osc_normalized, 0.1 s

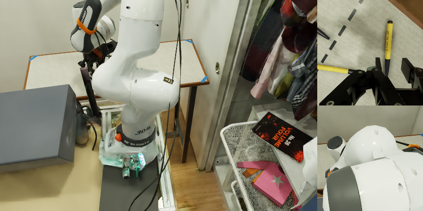R 426 219 32, -1 0 -100, -69 73 1, 38. Camera -564 -47 932, 65 -2 -76, -3 -100 0

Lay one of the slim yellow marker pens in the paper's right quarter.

[0.002, 0.002, -0.013, 0.000, 0.000, 0.000, 0.15]
